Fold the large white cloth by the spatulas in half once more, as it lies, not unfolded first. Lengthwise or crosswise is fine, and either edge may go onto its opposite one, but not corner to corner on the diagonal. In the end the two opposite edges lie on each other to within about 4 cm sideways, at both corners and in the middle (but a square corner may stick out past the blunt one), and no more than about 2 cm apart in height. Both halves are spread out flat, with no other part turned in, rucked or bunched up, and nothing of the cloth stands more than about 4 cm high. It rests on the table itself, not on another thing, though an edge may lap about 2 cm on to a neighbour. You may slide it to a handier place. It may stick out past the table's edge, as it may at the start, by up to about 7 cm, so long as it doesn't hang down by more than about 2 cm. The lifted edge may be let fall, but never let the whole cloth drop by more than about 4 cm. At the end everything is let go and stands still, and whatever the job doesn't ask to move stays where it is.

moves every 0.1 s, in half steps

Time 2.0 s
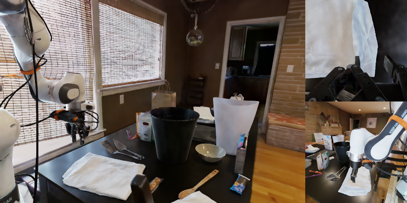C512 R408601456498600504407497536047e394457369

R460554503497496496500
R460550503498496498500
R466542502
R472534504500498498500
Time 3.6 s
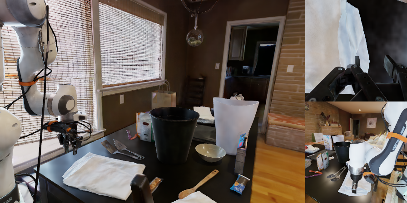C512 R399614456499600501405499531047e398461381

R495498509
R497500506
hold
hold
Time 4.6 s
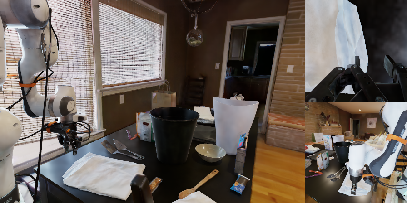C512 R398617457500600502405500531047e399462384

R497548494
R498544498
R500536502
R501530504
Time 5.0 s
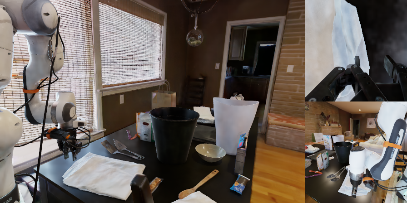C512 R398623456500600502405499531047e402465390

R501526504
R500522502
R502520502
R502518502
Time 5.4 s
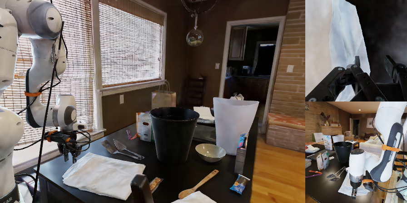C512 R398627456500600501405499531047e403467393

R502518502
R502514502
R502512502
R502506502500500500460
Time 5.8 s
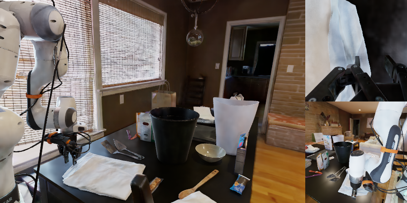C512 R398629456500600501405499531047e403468395

R502504502500500500460
R504500501500500498460
R504500501500500498467
R504500501500500498477
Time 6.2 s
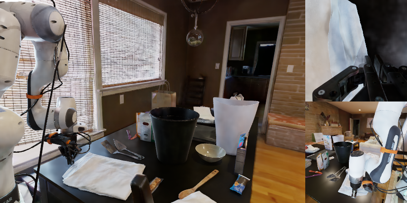C512 R398629456500600501405499531011e403468396

R502500500500500500487
R502500500500500500492
R502500500500500500492
R502500500500500500492
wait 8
R500470500
R498442500
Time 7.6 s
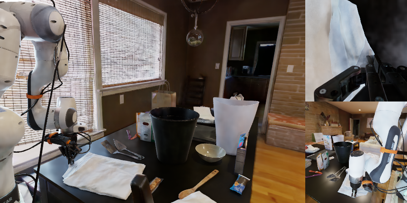C512 R398629456500600501405499531009e403468396

R509406495
R524378485
R549362471500498502492
R565358457503496506492
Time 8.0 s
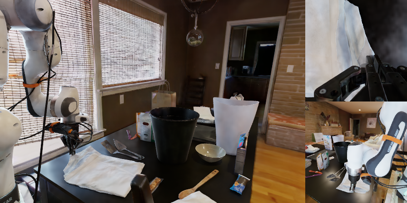C512 R401614459497600502406497533009e399462383

R580366445503496508492
R587376438503496510492
R596390435504496512492
R604402434504496514492
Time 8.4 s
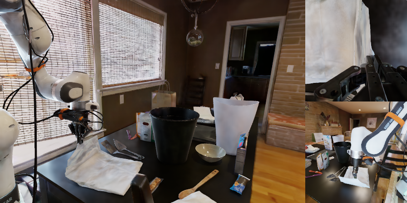C512 R412599455493600504406492532009e393457366

R599424439504498514492
R589442444504498514492
R576456452504498514492
R575468458504496514492
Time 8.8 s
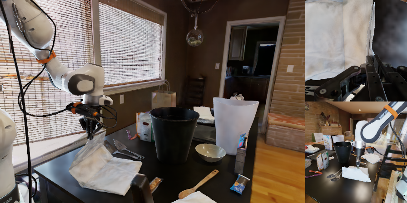C512 R430589446487599507406486532008e392456357

R578474462504496514492
R578480463504498514492
R580488465502498516492
R580498467502498516492
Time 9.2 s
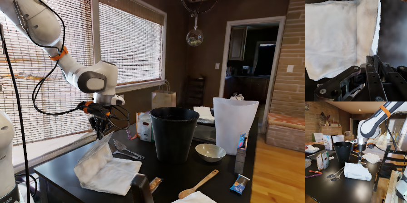C512 R442586441483598509407481531008e394456356

R579506469502498516492
R581518471502498516492
R581526473504498516492
R577530476504496516492
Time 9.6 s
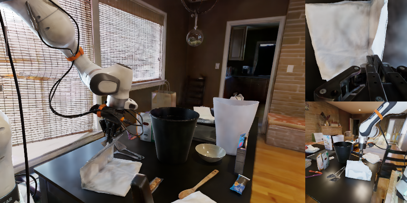C512 R455588436478597510408476531008e400457360

R575538476504496518492
R574544478504496518492
R572548478504498518492
R570558481504498518492
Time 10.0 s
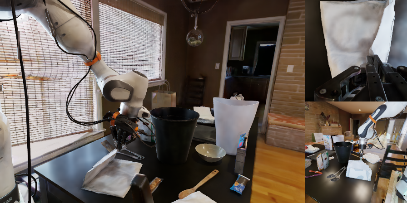C512 R465594432473596511409471531008e408458366

R566564481504498518492
R559564486504496516492
R553570489504496516492
R549574491506498517492
